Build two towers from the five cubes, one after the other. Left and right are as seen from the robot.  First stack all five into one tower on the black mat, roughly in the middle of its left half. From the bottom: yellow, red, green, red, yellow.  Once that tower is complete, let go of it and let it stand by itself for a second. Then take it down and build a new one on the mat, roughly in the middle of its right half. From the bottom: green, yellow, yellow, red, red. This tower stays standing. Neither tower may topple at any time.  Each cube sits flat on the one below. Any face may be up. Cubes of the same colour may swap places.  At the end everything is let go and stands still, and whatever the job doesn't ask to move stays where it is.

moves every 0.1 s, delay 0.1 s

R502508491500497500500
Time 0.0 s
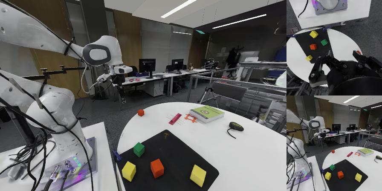C521 R464563381508600500467503594087e356478320

R504515481500493501500
R507523471500489501500
R510528463500487500500
R511529461500486500500
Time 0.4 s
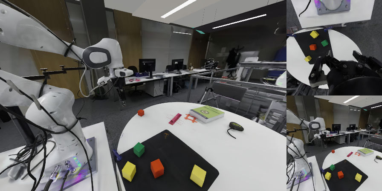C521 R464567376506600500461502592087e357478319

R511530460500486499500
R511530461500485499500
R510530460499485499500
R508522471499488499500
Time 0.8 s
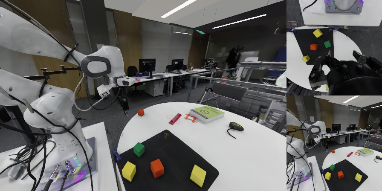C521 R467576365505600501449502586087e357478319

R509523471499488500500
R510525469499487500500
R512529463499486501500
R510524470499489501500
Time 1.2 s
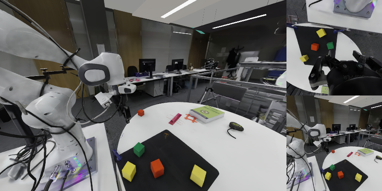C521 R468583357505600501440502580087e358478320

R510525469499489501500e527489486
R511527467499487501500e531492473
R511530466500486501500
R508524478501489501500
